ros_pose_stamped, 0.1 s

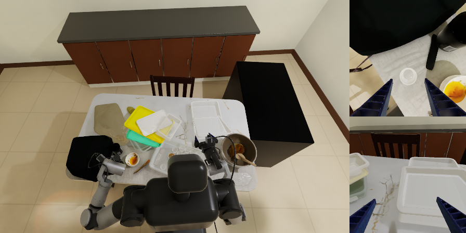R 438 -210 173, 96 16 -25, 16 -99 -2, 103. L 266 450 122, 30 37 -88, 77 -64 0, 56. Camera -88 31 1330, 52 -4 -85, -7 -100 0
right_pose: {position: {x: 0.4384, y: -0.2104, z: 0.1730}, orientation: {x: -0.788, y: -0.056, z: -0.611, w: 0.058}}
right_gripper: {position: 0.1034}
left_pose: {position: {x: 0.2657, y: 0.4504, z: 0.1224}, orientation: {x: -0.878, y: -0.412, z: -0.221, w: 0.105}}
left_gripper: {position: 0.0558}

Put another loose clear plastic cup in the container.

left_pose: {position: {x: 0.2641, y: 0.4508, z: 0.1063}, orientation: {x: -0.878, y: -0.413, z: -0.219, w: 0.104}}
left_gripper: {position: 0.0549}
